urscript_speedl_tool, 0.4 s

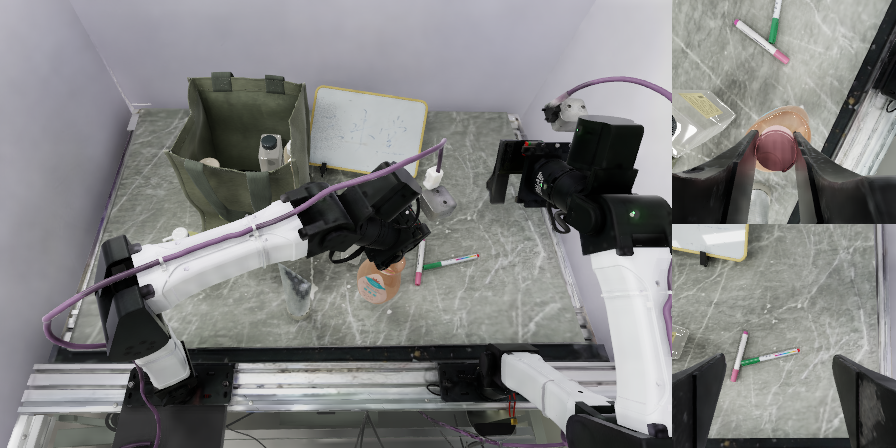R 329 533 410, -3 57 82, 100 0 3, 88. L 127 619 319, 63 73 28, 41 0 -91, 30. Camera 852, 3 86 51, 100 -4 0

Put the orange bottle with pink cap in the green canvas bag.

speedl(in_tool([0.000, 0.000, 0.000, 0.00, 0.00, 0.00]), a=5) # right
rq_move(8) # right
speedl(in_tool([0.001, 0.000, 0.000, 0.01, -0.01, 0.01]), a=5) # left
rq_move(255) # left
